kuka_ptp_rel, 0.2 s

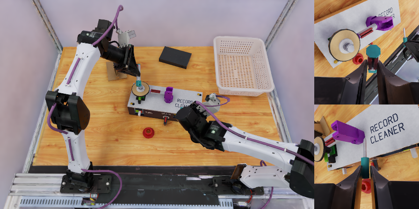R joints 58 69 44 -19 46 78, 258 -83 173, 87 5 -49, -30 -74 -61, 12. L joints -12 115 119 -69 43 -1, 392 105 252, 16 -73 -67, -40 -67 63, 15. Camera -171 17 974, 50 1 -87, 1 -100 0

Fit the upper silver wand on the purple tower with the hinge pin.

R: PTP_REL {A1 -0.20, A2 2.64, A3 -1.48, A4 7.14, A5 -2.82, A6 -2.73}
R: GRIP(0.0)
L: PTP_REL {A1 -4.45, A2 0.35, A3 -1.64, A4 4.49, A5 3.50, A6 13.10}
L: GRIP(0.0)
